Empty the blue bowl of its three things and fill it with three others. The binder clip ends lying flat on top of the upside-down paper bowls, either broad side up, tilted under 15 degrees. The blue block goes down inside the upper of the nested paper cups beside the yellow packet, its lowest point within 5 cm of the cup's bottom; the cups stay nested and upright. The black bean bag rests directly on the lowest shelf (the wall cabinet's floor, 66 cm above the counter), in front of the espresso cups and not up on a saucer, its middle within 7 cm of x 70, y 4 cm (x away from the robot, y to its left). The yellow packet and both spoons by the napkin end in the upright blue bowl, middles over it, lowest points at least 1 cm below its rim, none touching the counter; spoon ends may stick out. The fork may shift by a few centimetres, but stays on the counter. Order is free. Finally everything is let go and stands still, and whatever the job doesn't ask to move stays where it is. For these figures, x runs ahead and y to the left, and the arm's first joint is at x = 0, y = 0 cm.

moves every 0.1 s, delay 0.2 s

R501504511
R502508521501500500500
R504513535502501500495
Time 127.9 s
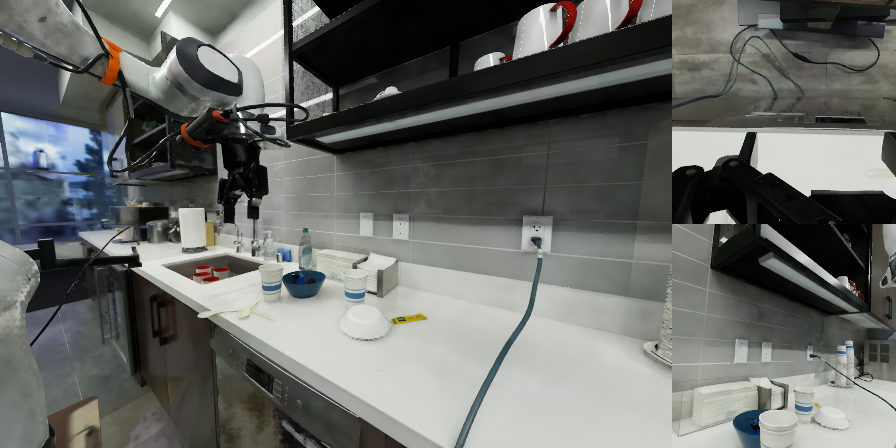C505 R451511361504598479421516559088e378448280

R504516545503502501495
R503516549503502501500
R504515552503502502500
R504514553503503502500
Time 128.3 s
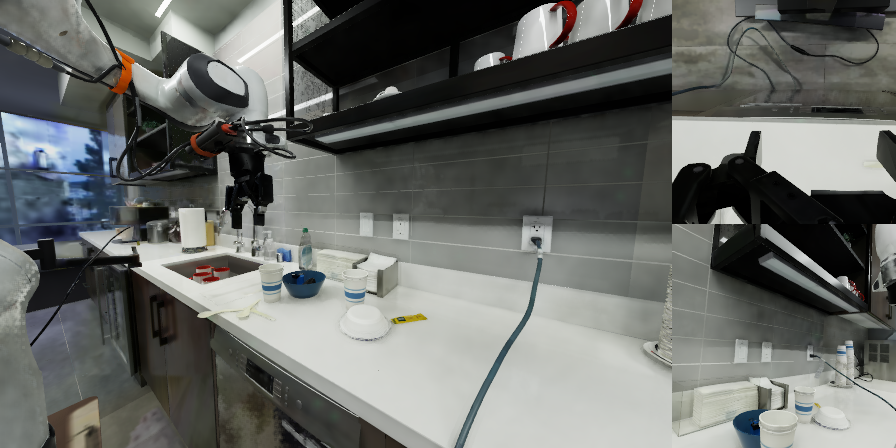C505 R453515368505598481421516559082e380447284

R504514554503503502500
R502510542502503501500
R502510543502502501493
R502510545503502501493
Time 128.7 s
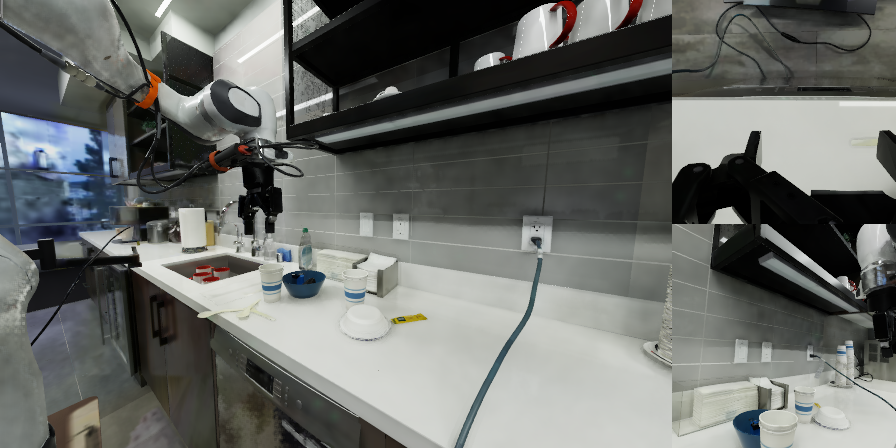C505 R454521381505598483421514560082e387444292

R503512551504503502495
R502509541503503502500
R502511542503503502500
R503512545503503502500
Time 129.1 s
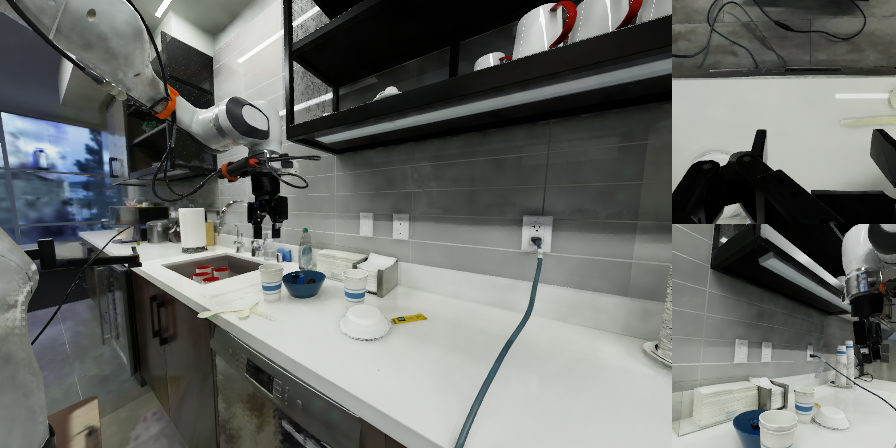C505 R456524392505599485422513561075e392442299

R502513551503503502500
R501510542503502502500
R501511543503502502493
R503512545503503502493
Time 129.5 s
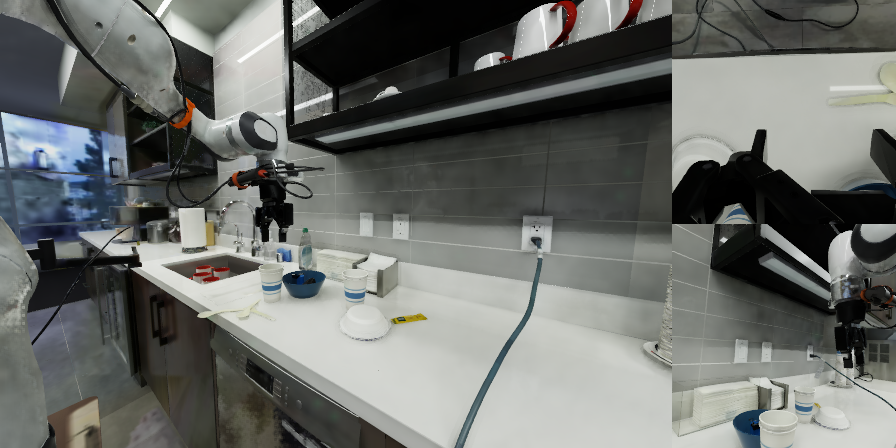C505 R457529402504599487422511562075e398442307

R503513550503503501500
R502510541502503501500
R503512543502502501500
R505513545502502501500
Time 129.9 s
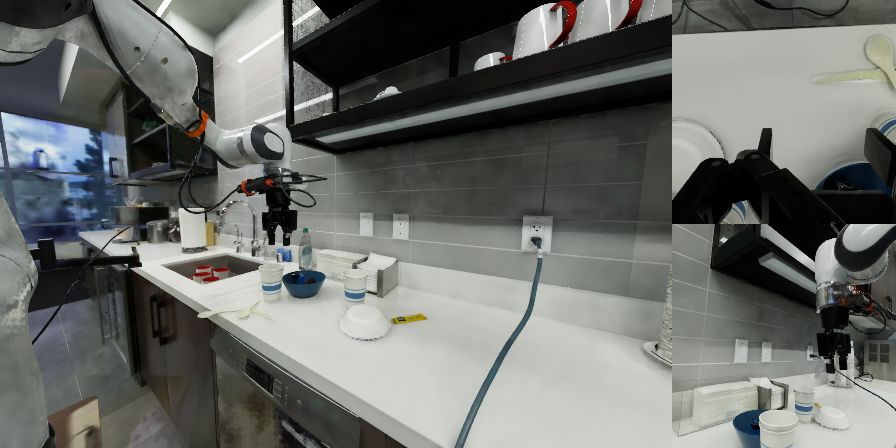C505 R458532413503599490423509563068e404443314

R506514550503502500500
R506511540
R507512541502502500494
R508513543502502499494
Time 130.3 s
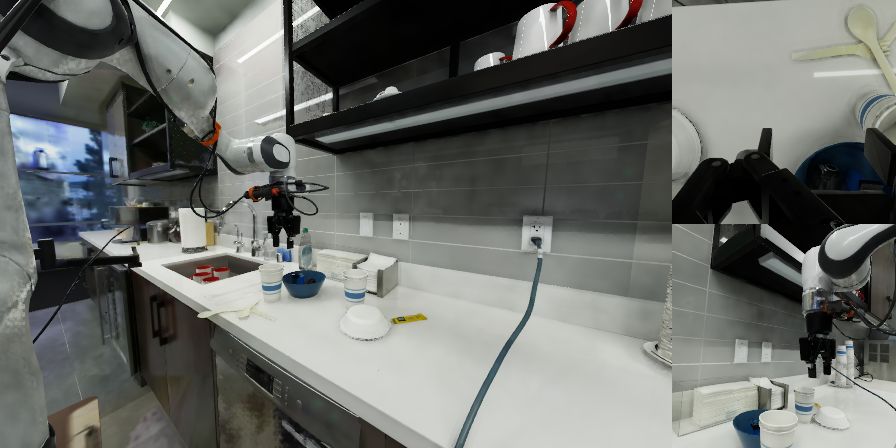C505 R458537425501600492423506564068e410445322

R509514549502502499495
R507511540
R507513542501502499492
R508514544501502499492
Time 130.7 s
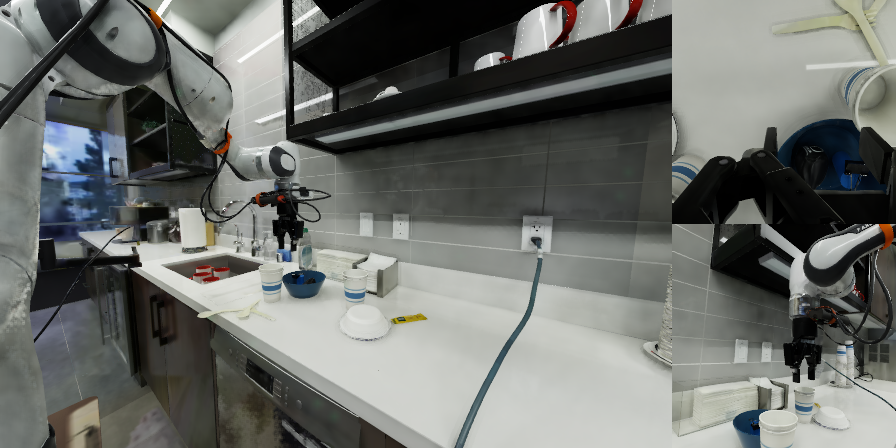C505 R459540435500600495423504564062e415448329

R509514548502502499493
R508512540
R508512538
R508510535501502498500
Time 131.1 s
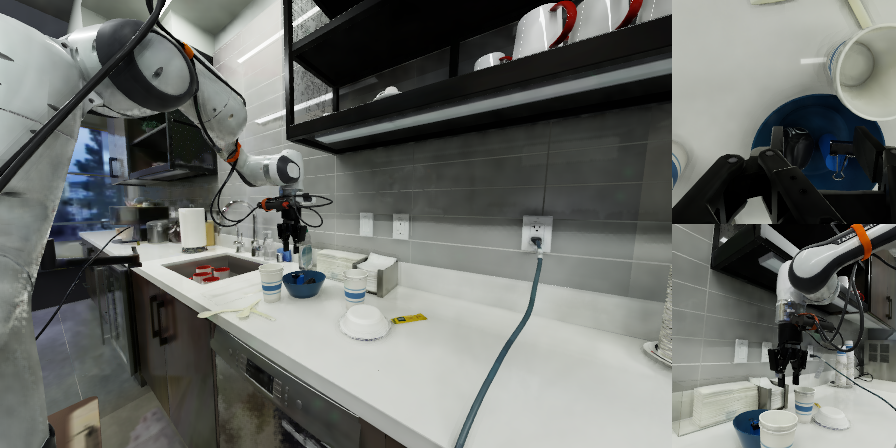C505 R460544446500600496424502565054e420452337

R507509533501502498500
R506508530501502498500
R506507526
R505504520
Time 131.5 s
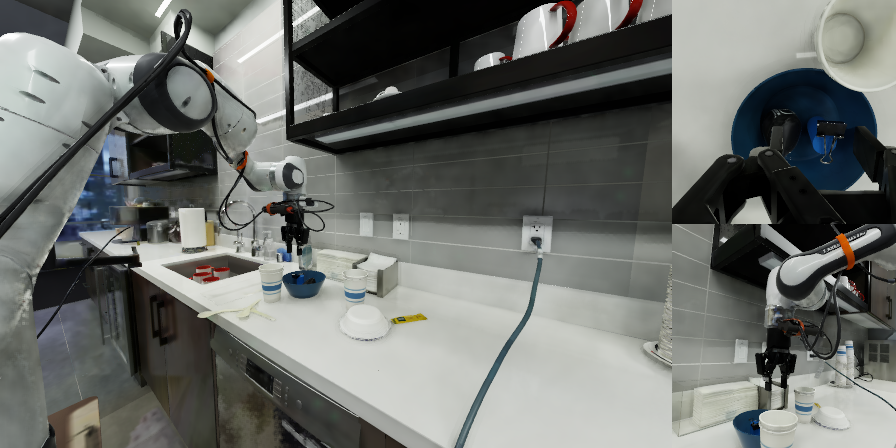C505 R462548454500600498424501565054e424457344

R505503517501502499500
R505503514
R505503514
R504503514
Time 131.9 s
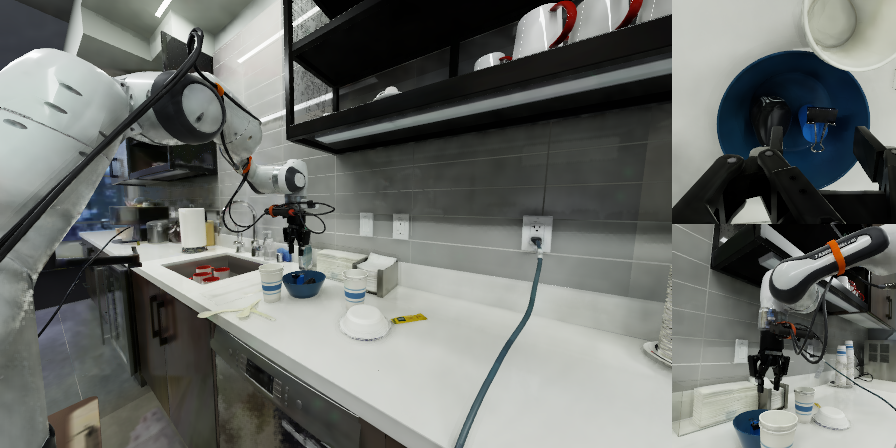C505 R462549459500600499425500566054e425460347

R503504515
R503503513
R503502509
R503501506
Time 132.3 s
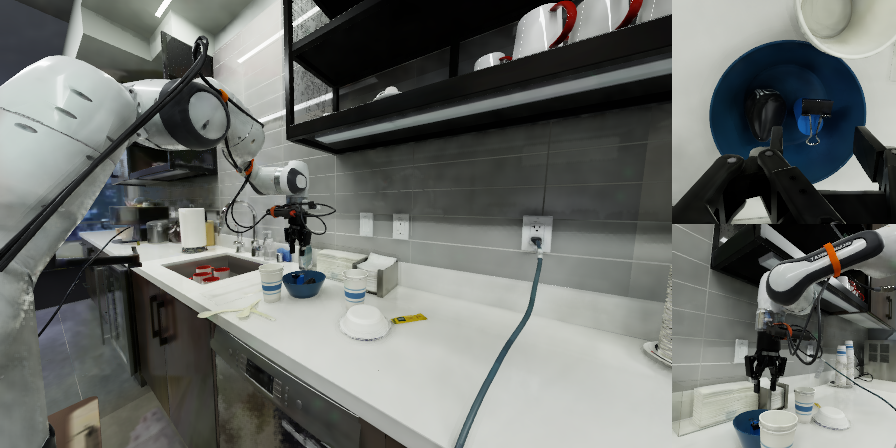C505 R463550462499600500425499566054e426461349

R503500503
R503500502
R503500502
R502500501
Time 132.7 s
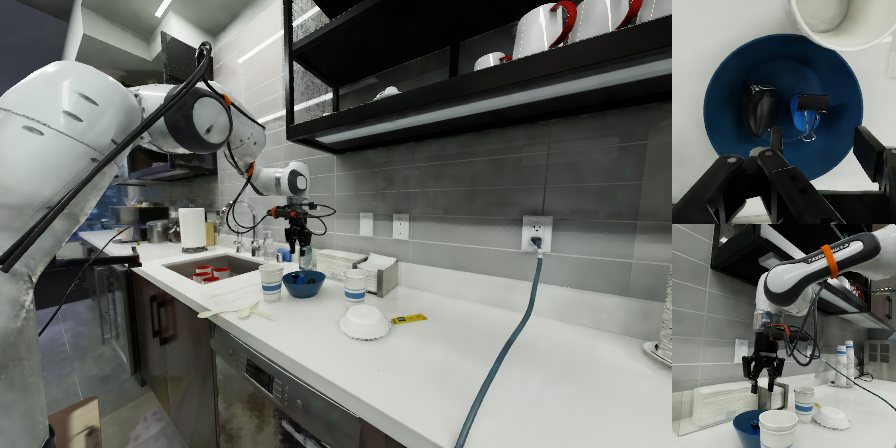C505 R463551463499600500425499566054e427463350

hold
hold
hold
hold
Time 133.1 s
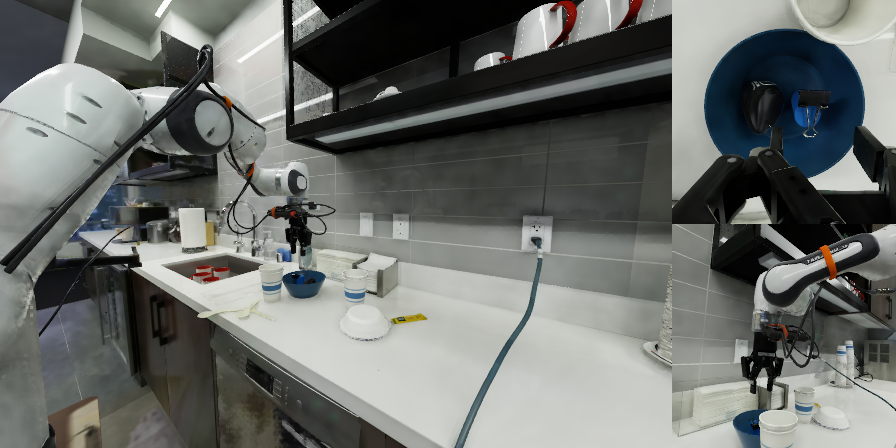C505 R463551464501600500425501567054e427463351

hold
hold
hold
hold
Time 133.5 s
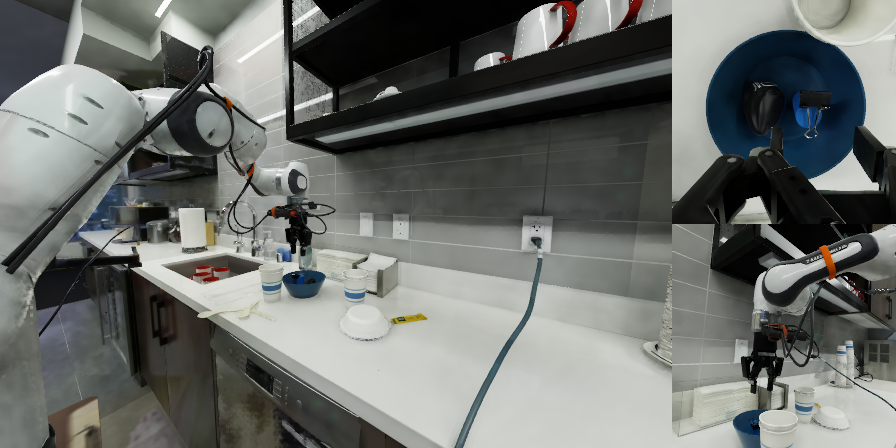C505 R463551464500600499426501567054e427464352

R497511501500501500500
R494523502
R491536503500503500500
R491543503501503499500
R493540504502503499500
R495535503503503499500
R498528502503502499500
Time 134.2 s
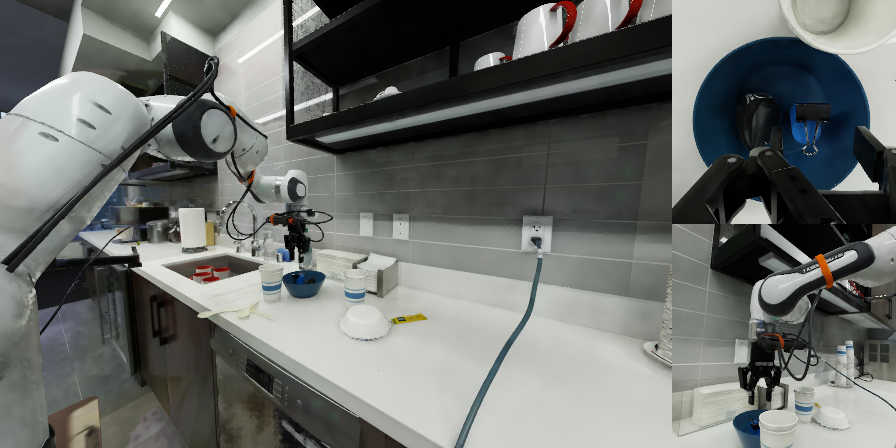C505 R461559464500600497427502569054e427465354

R499522501503502499500
R499518500503502499500
R499515500503501499500
R500513500503501499500
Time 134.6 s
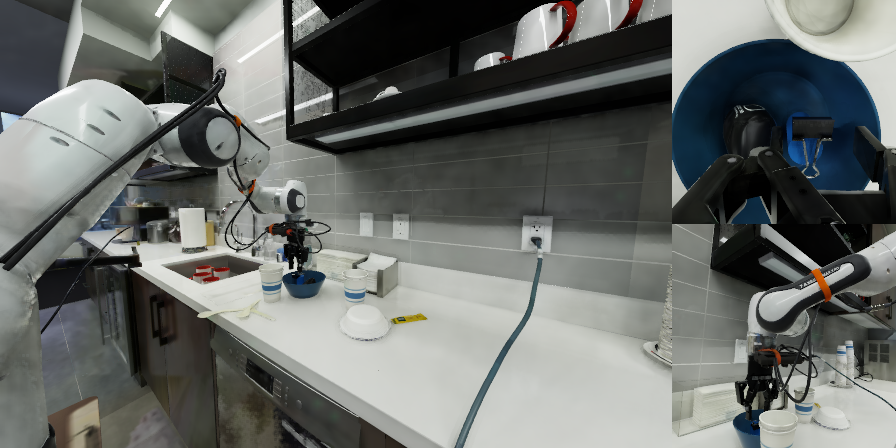C505 R460568465500600497429502570054e428468356

R500512501
R500512501
R500510501
R499509501
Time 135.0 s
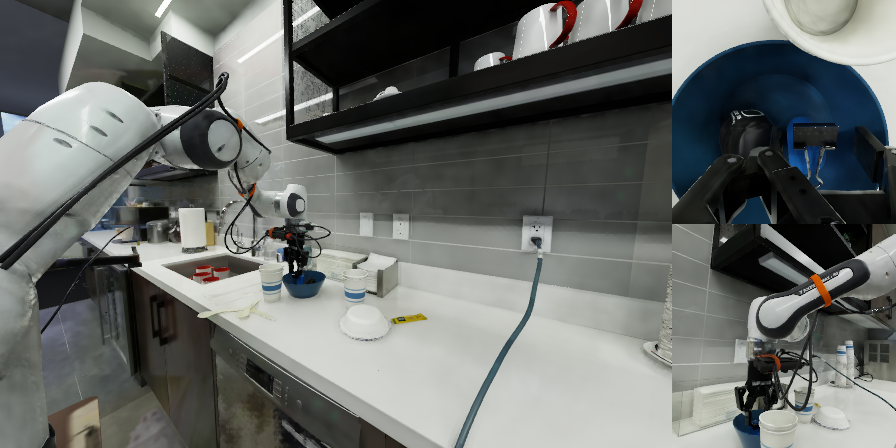C505 R460571465499600497429502571054e428468356

R500507500
R500506500
R500505500
R500504501
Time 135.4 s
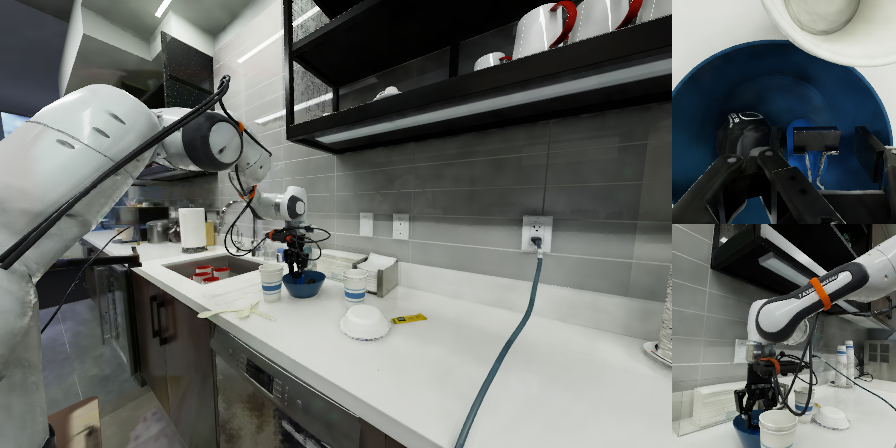C505 R460573465499600497429502571054e429469357

R499504501
R499504501503500499460
R499503499502500499460
R500501498501500499460
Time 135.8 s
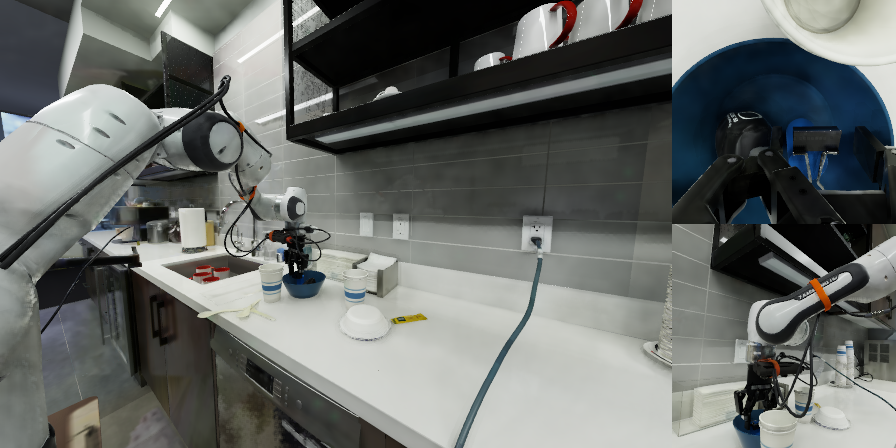C505 R460574465500600498429501571053e429469357

R500498497500500499460
R500497497500500500467
R500497498500500500468
R500497498500500500468
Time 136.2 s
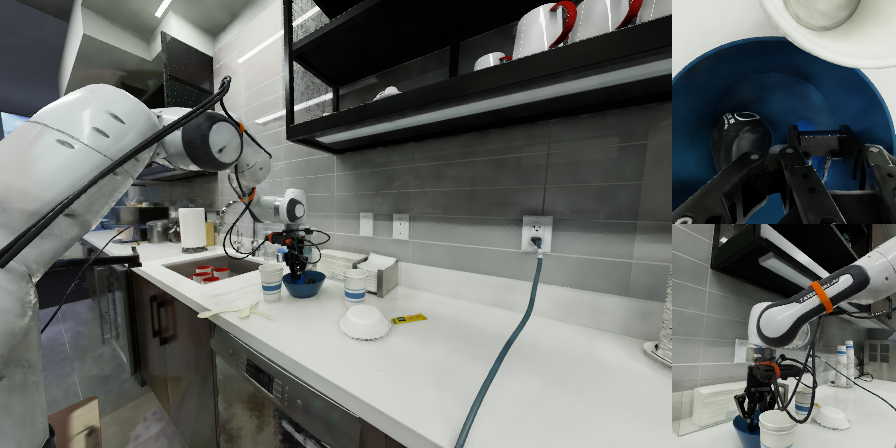C505 R460575465500600499429501571032e429469357

R500498499
hold
hold
hold
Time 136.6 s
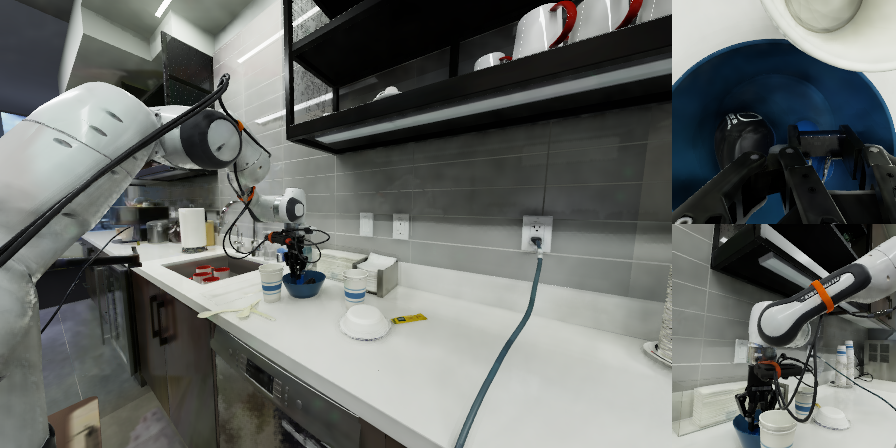C505 R460574465501600499429501571032e428468356

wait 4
R501489498
R503477496
R515465483
R525457470
R531462460
R531471455498498502490
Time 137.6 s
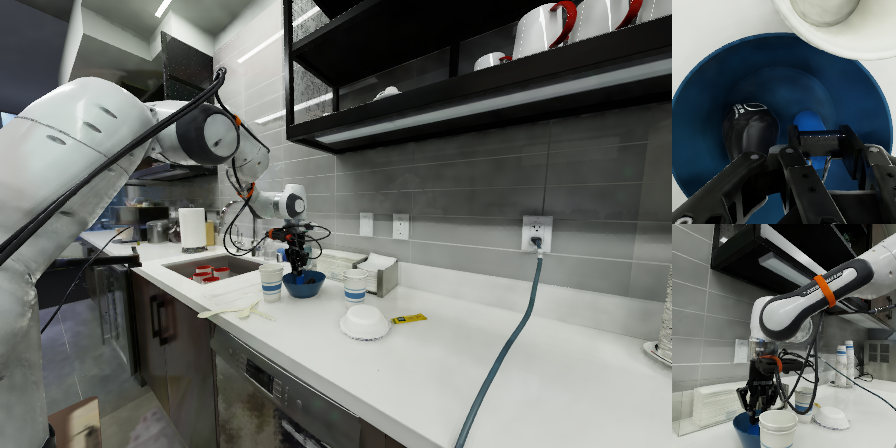C505 R463569464502600501430501571032e428466354

R527480455498498503490
R515489465498498504490
R514491467499498504490
R515491466499497504490
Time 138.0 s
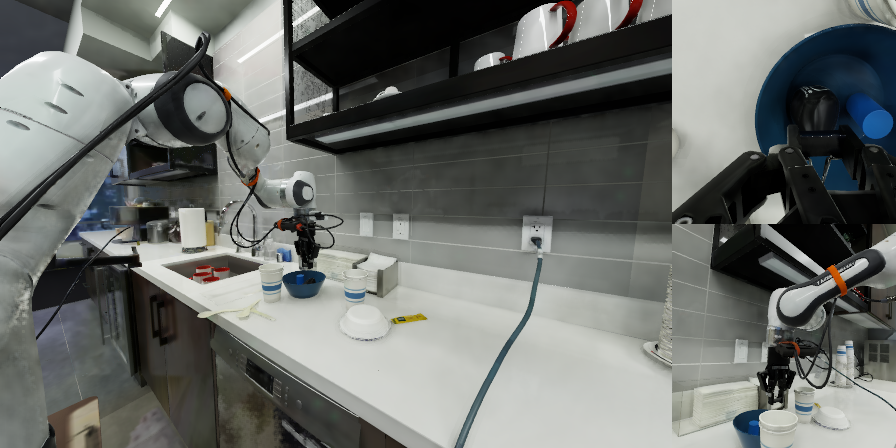C505 R475560453504600500431503572032e428460346

R520490463499497504490
R516491470500497504490
R517490469500497504490
R517490469500497504490
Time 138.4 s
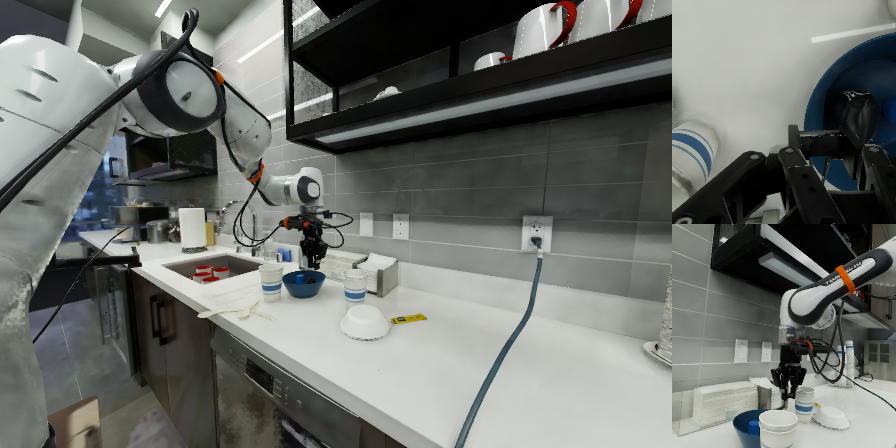C505 R482558444504600499431503572032e428457342

R520489466500497503490
R515490472500498503490
R516490471500498504490
R517489470501497504490
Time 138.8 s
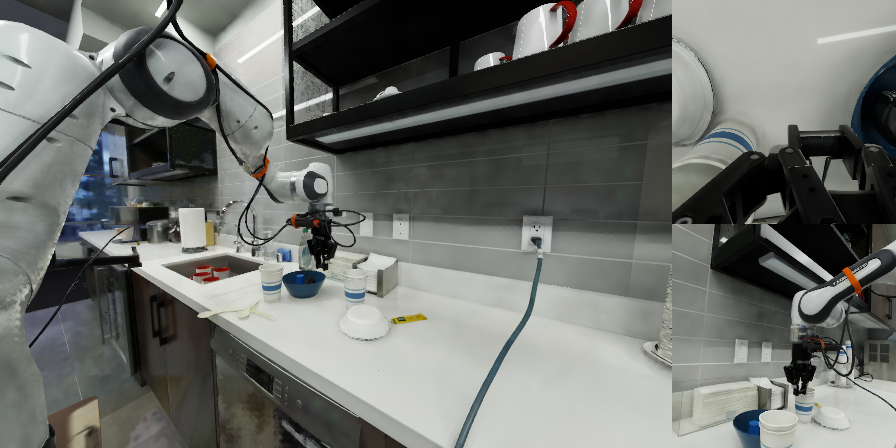C505 R490556435504600499431503572032e428455337

R521489467501497504490
R516490473500497504490
R516490472500497504490
R516489472500497504490
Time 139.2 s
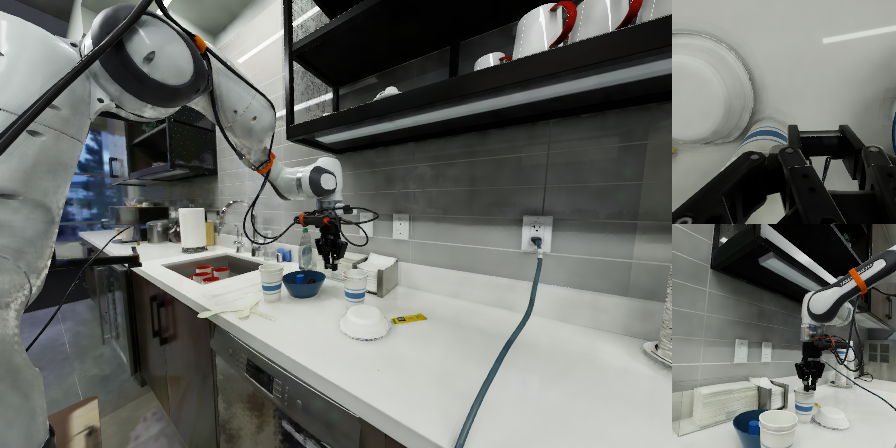C505 R498553426504600499431503572032e428453333

R520489468500497504490
R515490474500497504490
R516493473501497504490
R517497472501497504490
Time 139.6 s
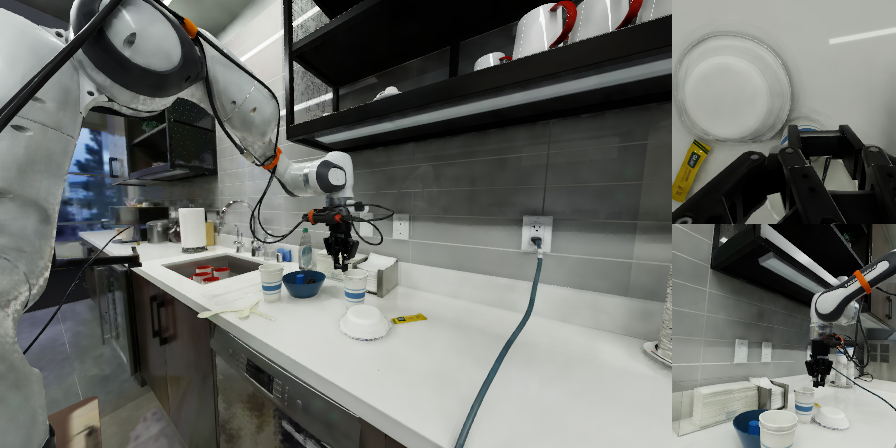C505 R506551417504600499431504572032e429452330

R521499469501497504490
R515499476501497504490
R513511480501497503490
R510522484501497503490
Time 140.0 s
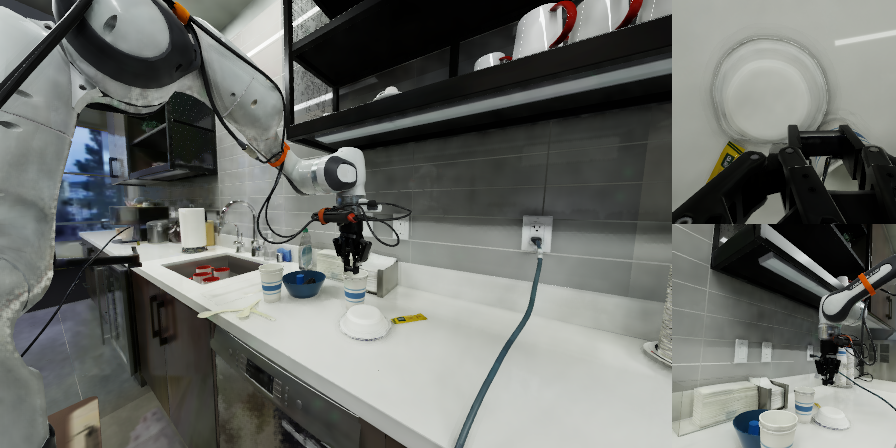C505 R513551408504600498431504572032e429451328

R511533485501497503490
R510528491502497502490
R509534497503497502490
R506536503503497502490
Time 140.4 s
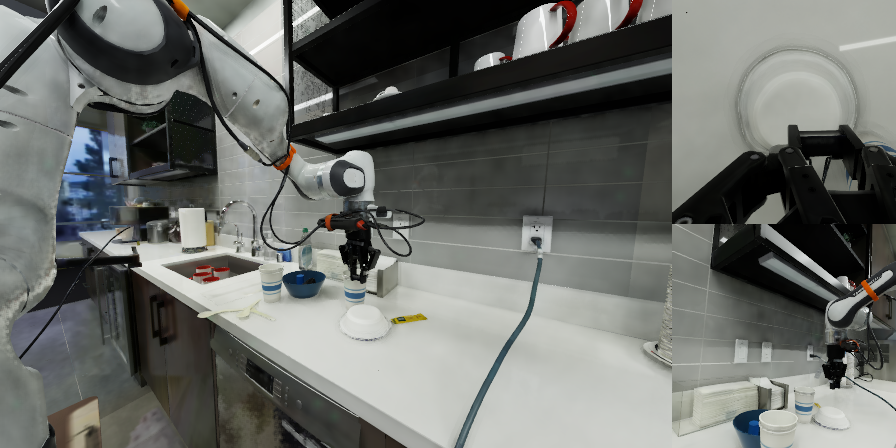C505 R517556401502600497431504572032e431452327

R503537506503497502490
R502530507502497502490
R503526507502497502490
R504521507502498501490
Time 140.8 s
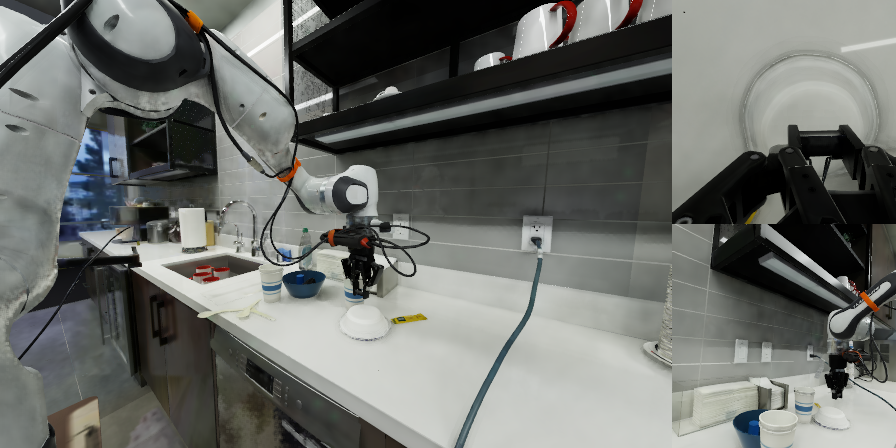C505 R518566399502600497431503572032e434453328

R504519507503498501490
R503517507502498501490
R503515507502498501490
R503514507502498501490
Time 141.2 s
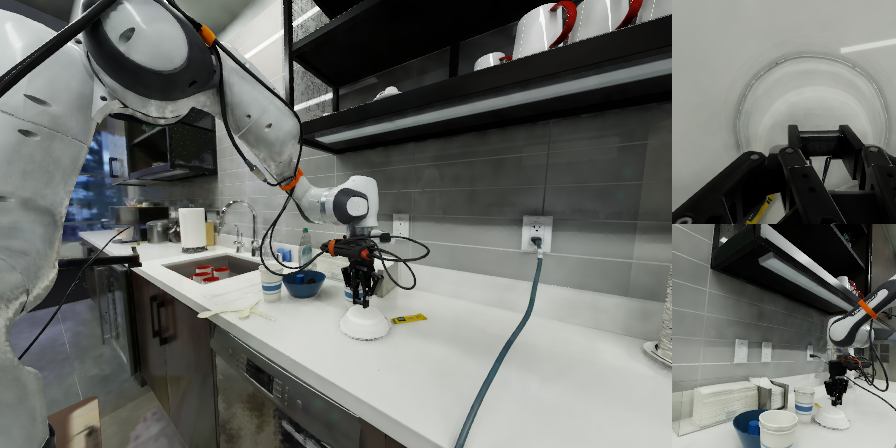C505 R518572399501600497431503572032e436455329

R503513507502498501490
R503512507502498501490
R503510506502498501490
R503509506502498501490
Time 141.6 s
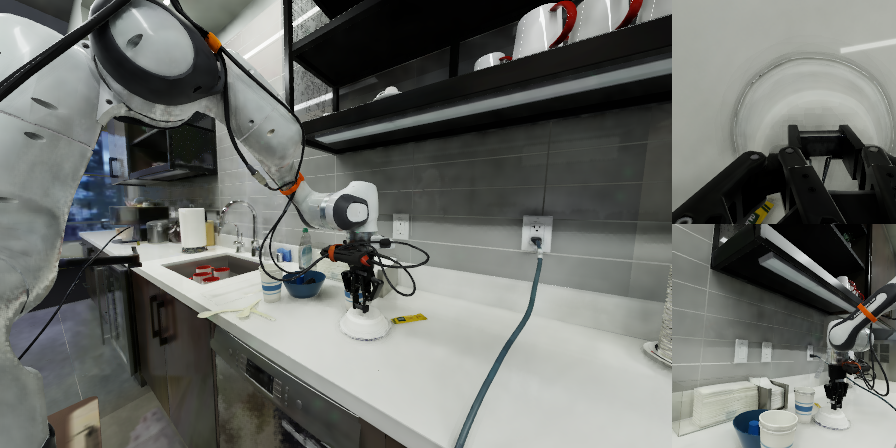C505 R518575399501600498431503572032e437456330

R503507506502498501490
R503506506502498501490
R503506507502498501490
R503505507502498501490
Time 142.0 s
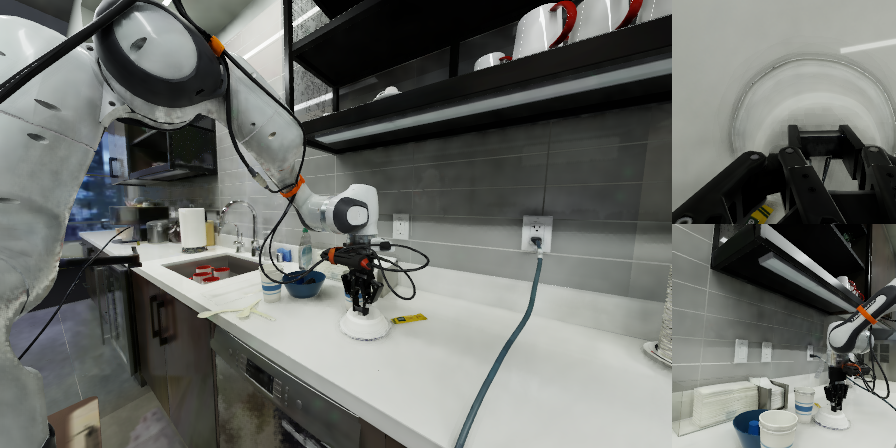C505 R518576399501600498431502572032e438456331

R503504506502498501518
R503503506502498501518
R502502506502498501518
R502502505501498501511
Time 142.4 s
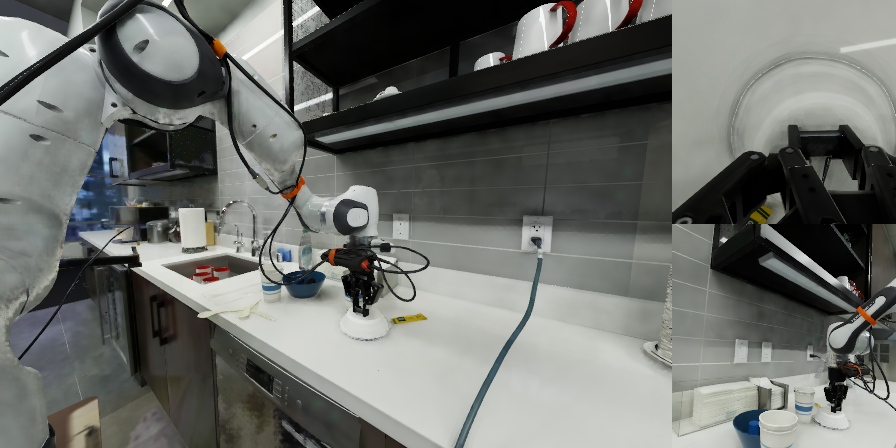C505 R518577399501600498430502572036e438457331

R502501504
R502500504
R502500503
R501499502
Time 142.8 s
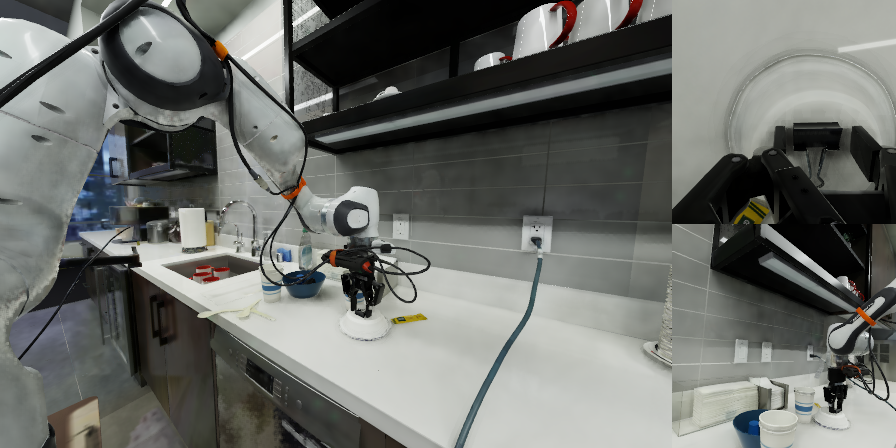C505 R519578400501600499429501571050e438457331

hold
hold
R498499499
R498500499
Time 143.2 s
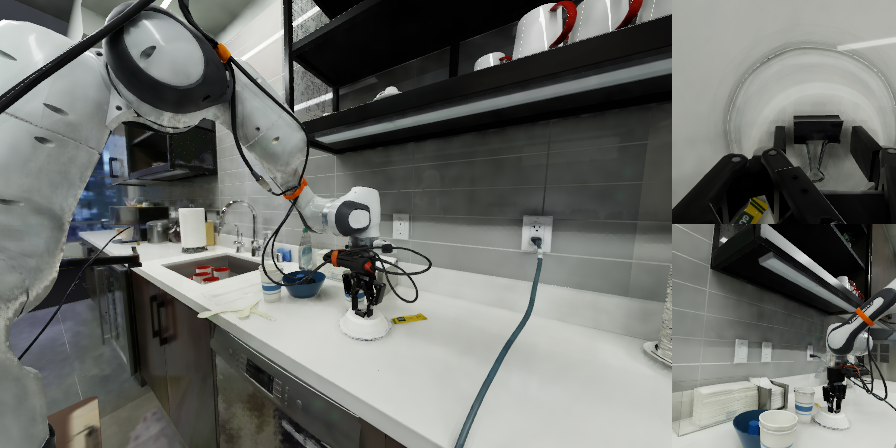C505 R520578401501600500429501570050e439457331

R498500499
R498500498
R498500498
R499500498
R499499499
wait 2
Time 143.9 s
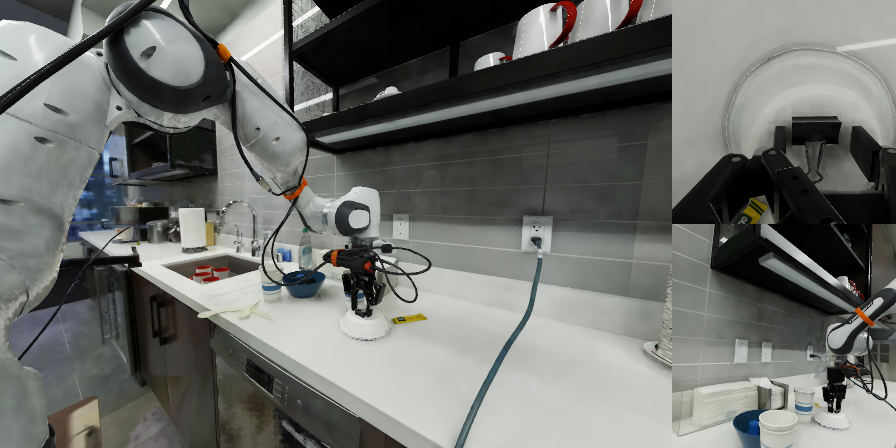C505 R519578401500600499429501570050e439458331

hold
R500487500
R500476500
R499456500500495499500
R498439499501491499500
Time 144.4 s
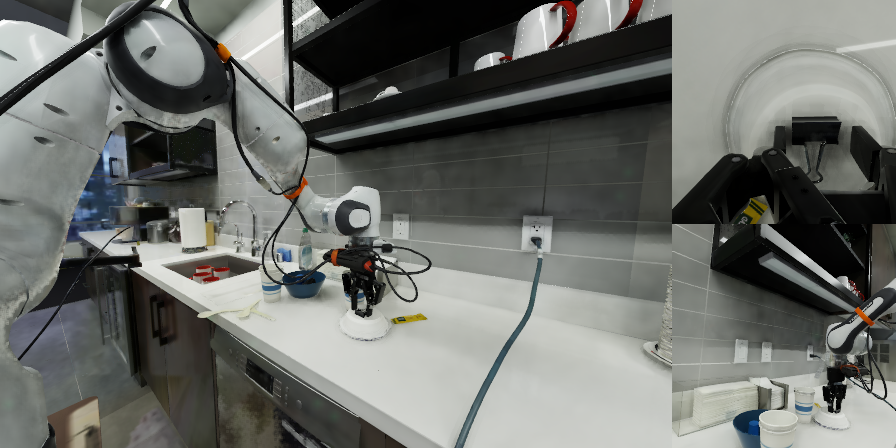C505 R519577401500600499429501570050e439457331

R491428506501485499500
R485424512501481500500
R476443522501481500500
R471465529501483500500
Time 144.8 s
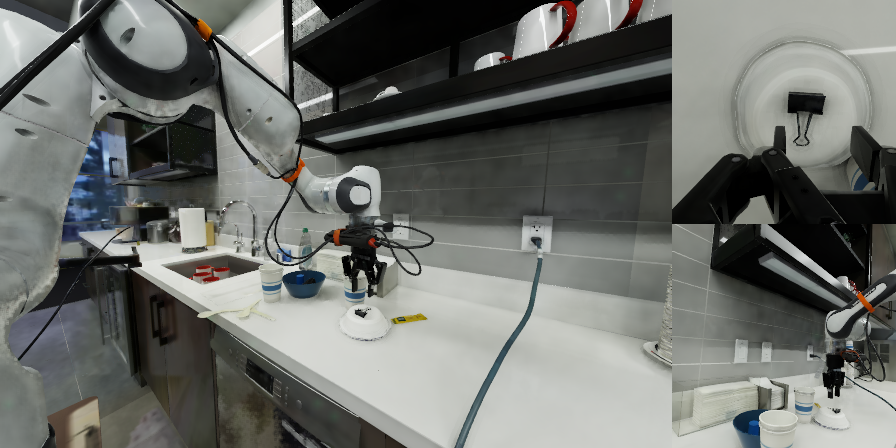C505 R519561402501600499423501563050e435454329

R468484533500484500500
R477496525500488500500
R478504525499490500500
R479507527499490499500
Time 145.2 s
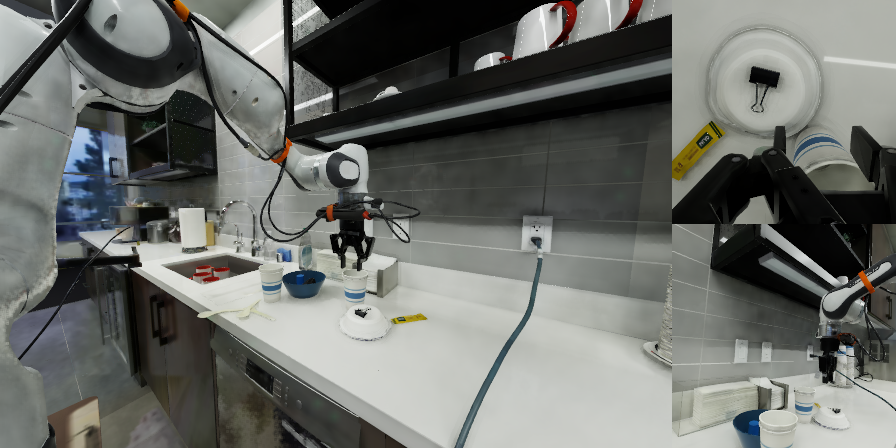C505 R511548411500600500413500549050e430451328

R477511532499490499500
R483510527499492499500
R484511529499491498500
R484511531499491498500
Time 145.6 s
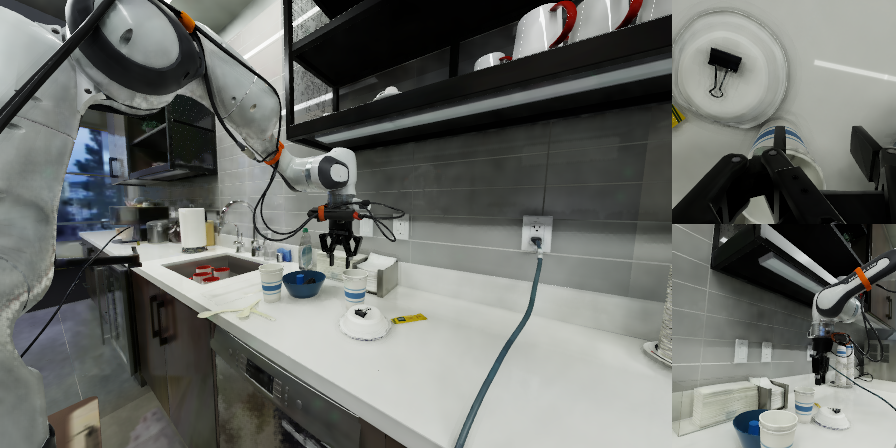C505 R502550419499600500409499541050e429452330

R482512535499490497500
R487510528499492497500
R486511529499491497500
R486512531500491496500
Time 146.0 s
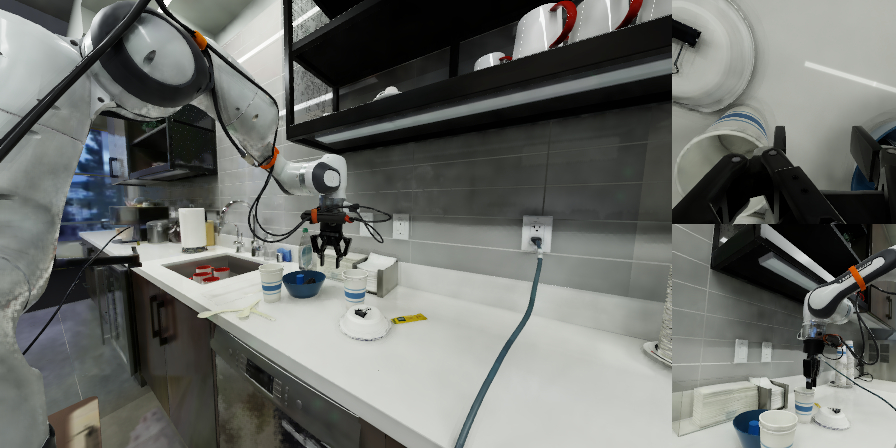C505 R495552428498600500406498533050e430453333

R483513536500490496500
R488511530500491496500
R487512533500491496500
R486513534500491496500
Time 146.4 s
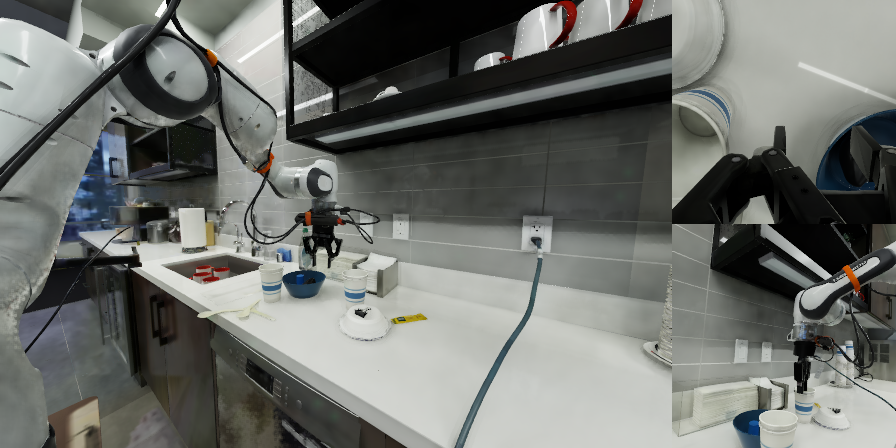C505 R487555436497600500403497525050e430455337

R483514538500489496500
R488512532500491496500
R486512533500491496500
R485512535500491496500
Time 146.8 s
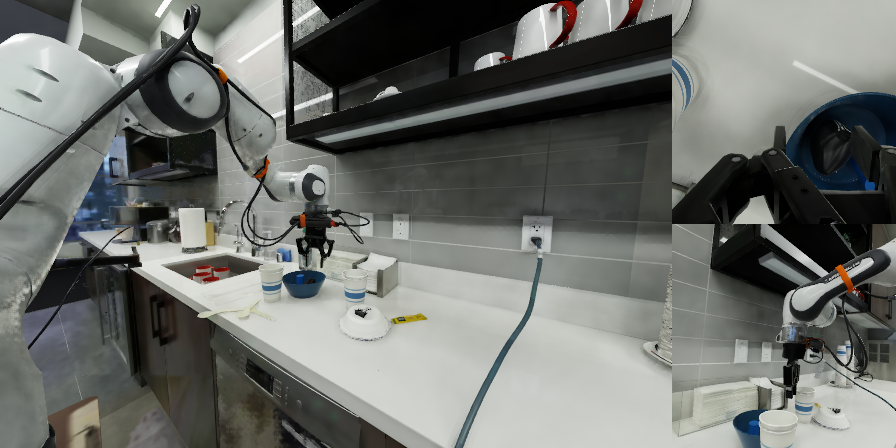C505 R480557444498600500401498517050e430458342

R482513538500490496500
R486511532500491497500
R488512530500492497500
R491511526500492497500
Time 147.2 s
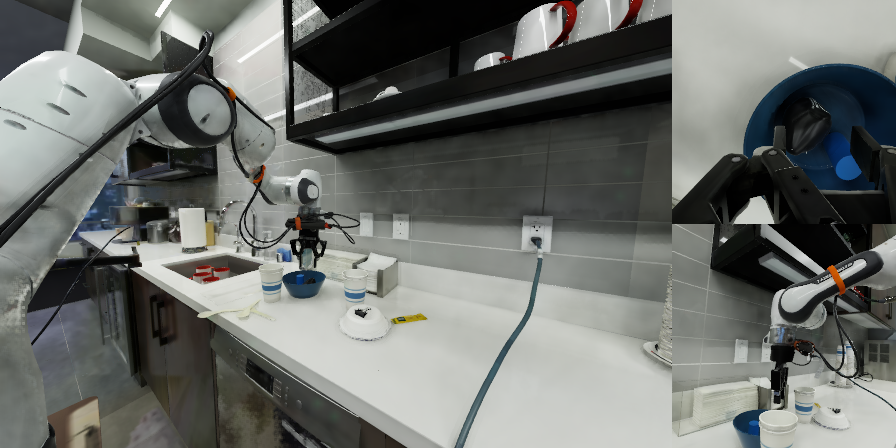C505 R473560454498600500400498509050e431462347

R492510524499493497500
R492509522499493497500
R493507519499494496500
R497506515499495496500
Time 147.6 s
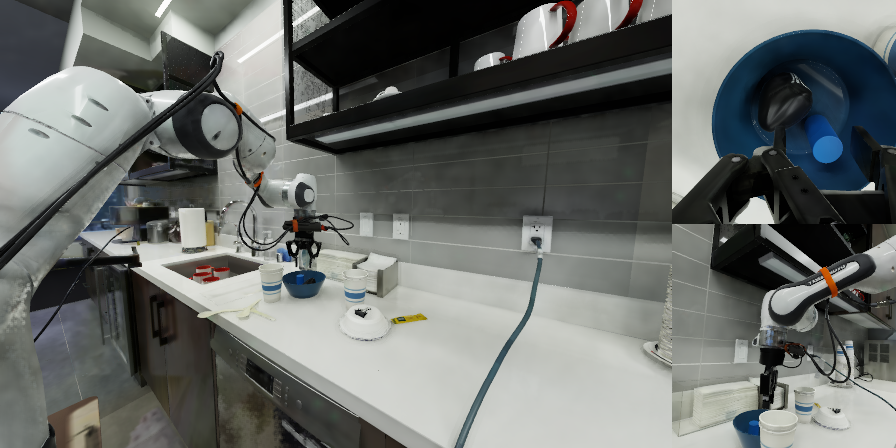C505 R468562460498600501400498503050e431465351

R499505512499496496500
R499505511499496497500
R499505510499496497500
R498506511499496497500
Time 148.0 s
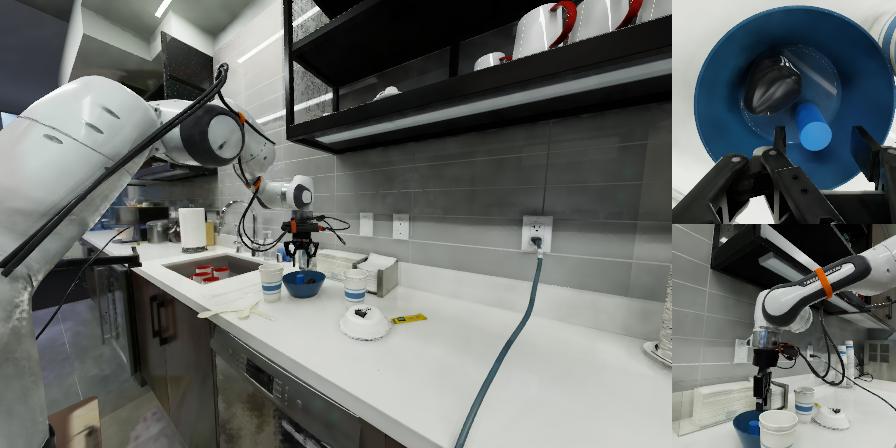C505 R466563464498600501400498499050e431467353

R498506511499496496500
R498506510499497496500
R500505508499497496500
R502504506499498496500
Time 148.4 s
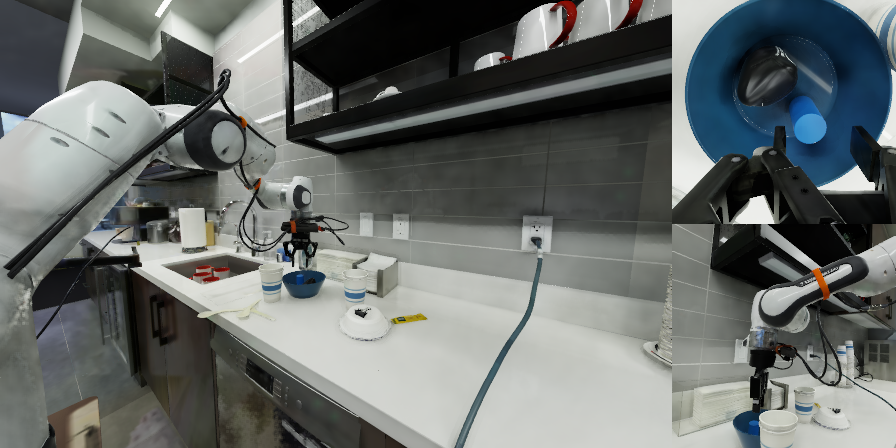C505 R464564466498600501400498497050e431469355

R503504504499498496500
R504503503499498497500
R503503503499498497500
R503503503499499497500
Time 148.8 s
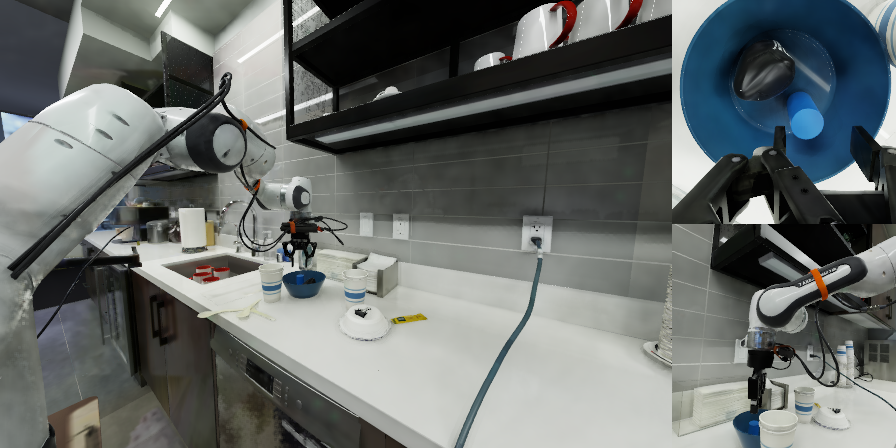C505 R464564467498600501400498496050e431469356

R502504503499499497500
R502503502
R502502501
R502500500
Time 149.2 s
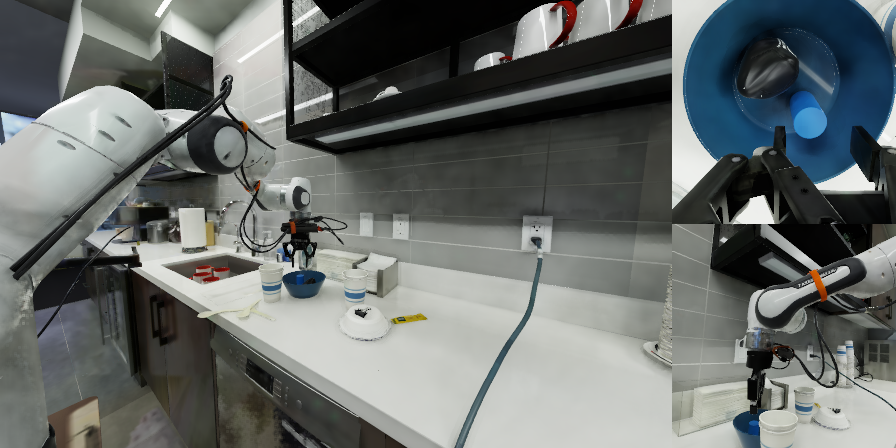C505 R464564468500600500400500494050e431470356

R502499499
R501499499
hold
hold
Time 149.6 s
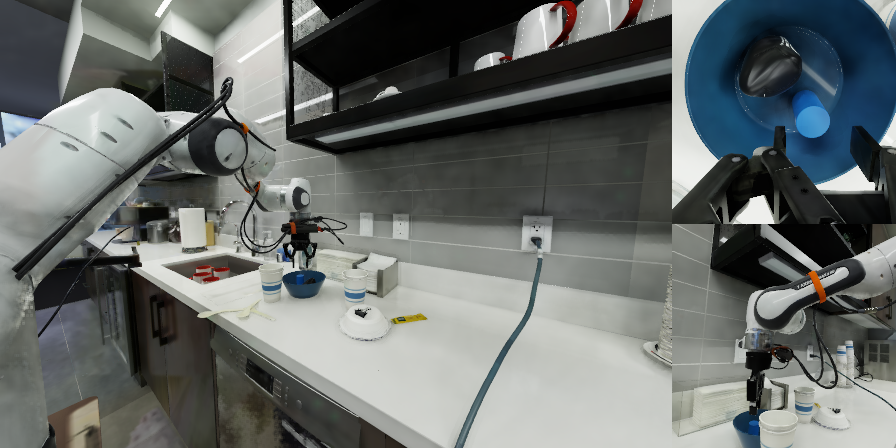C505 R465565468501600500400501494050e431471357

hold
hold
hold
hold
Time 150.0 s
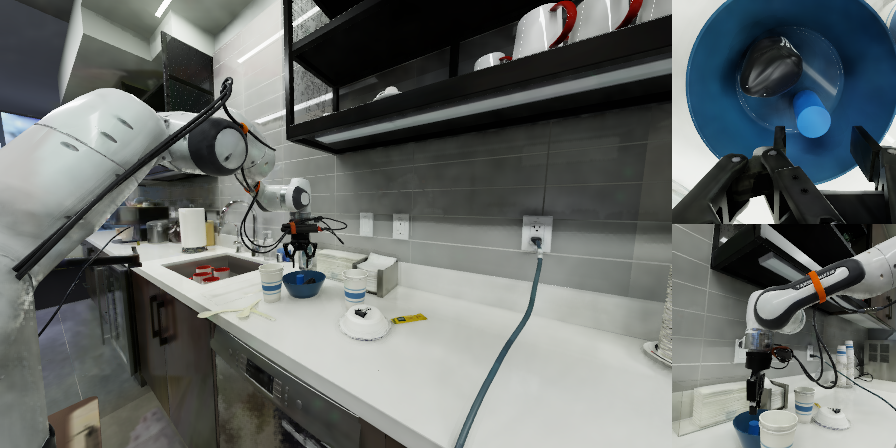C505 R465565468501600500400501495050e431471357

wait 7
R499508499
R499517499
R499517499
R498521502
R499522505
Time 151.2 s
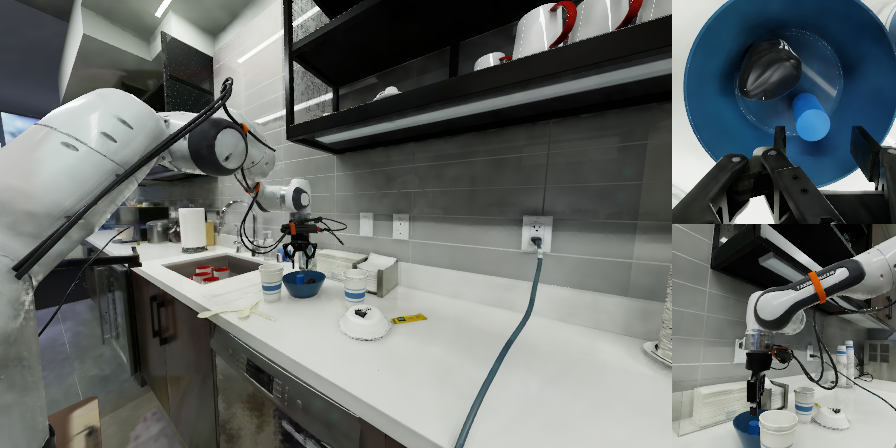C505 R464566467501600499400501495050e431471357

R499522506
R500521507503500499500
R501516507503500499500
R501514507503500499500
